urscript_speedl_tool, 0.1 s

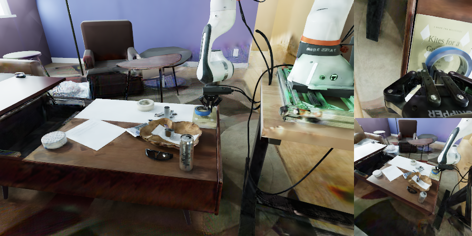R 193 557 1101, 1 100 5, -100 1 2, 13. Camera 621, 0 48 87, 100 0 0

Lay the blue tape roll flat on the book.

speedl(in_tool([0.004, -0.002, -0.006, 0.00, 0.02, 0.00]), a=5)
rq_move(255)
